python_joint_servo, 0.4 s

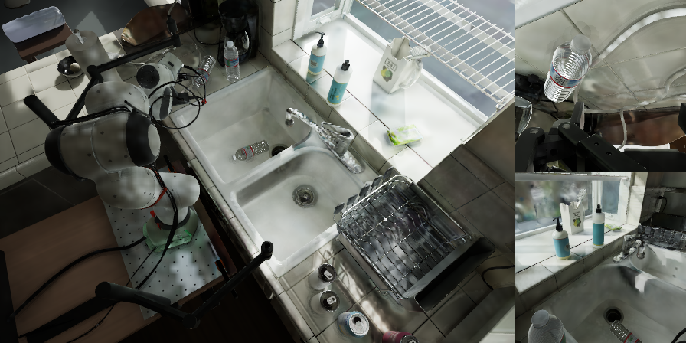R joints 59 -23 9 -161 15 184 -16, 237 468 145, 33 63 -70, -91 42 -5, 88. Camera 86 -480 1013, 23 41 -88, 87 -50 0
arm.servo_j([1.023, -0.403, 0.150, -2.809, 0.269, 3.217, -0.273])
arm.gripper.move(0.088)

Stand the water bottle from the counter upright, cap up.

arm.servo_j([1.044, -0.305, 0.167, -2.751, 0.297, 3.250, -0.227])
